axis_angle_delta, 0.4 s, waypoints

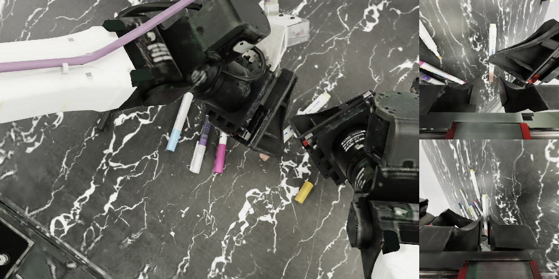R 373 -7 72, 46 51 -73, -16 -76 -63, 12. L 326 22 76, 26 -65 -72, -10 -76 65, 38. Camera 178 -4 760, 15 12 -98, 58 -82 -2

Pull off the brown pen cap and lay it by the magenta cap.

right position: 0.3 0.3 0.9; rotation: 0.64 -0.70 0.32 1.6; gripper: 0.0
left position: 0.2 -0.5 0.0; rotation: -0.55 -0.83 0.07 1.5; gripper: 3.8
